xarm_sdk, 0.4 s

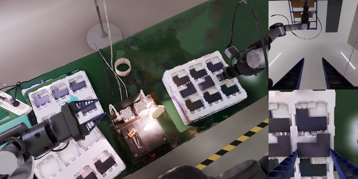R 330 -593 132, 26 -3 -96, -10 -100 0, 79. L 381 14 419, 1 -100 0, 100 1 0, 47. Camera 193 -5 997, 31 -17 -94, -47 -88 0
right.set_servo_cartesian([329.9, -592.9, 132.3, 179.8, -15.4, -5.5])
right.set_gripper_position(651)
left.set_servo_cartesian([381.3, 14.2, 419.5, 149.9, 89.9, 60.3])
left.set_gripper_position(385)

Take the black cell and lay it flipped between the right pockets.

right.set_servo_cartesian([328.4, -592.4, 123.2, 180.0, -15.2, -5.6])
right.set_gripper_position(560)
left.set_servo_cartesian([381.2, 14.1, 419.6, 130.3, 89.9, 40.7])
left.set_gripper_position(381)
